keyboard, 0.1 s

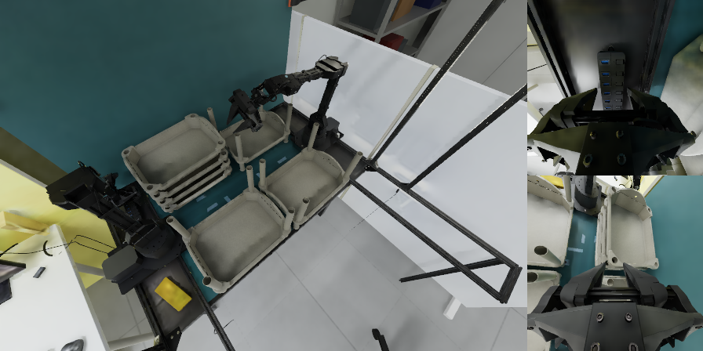R -121 523 581, -72 66 -21, -60 -46 65, 36. L -624 854 390, -1 100 1, 77 0 63, 68. Camera 867, 0 83 56, 100 0 0

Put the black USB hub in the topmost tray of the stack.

L> x41
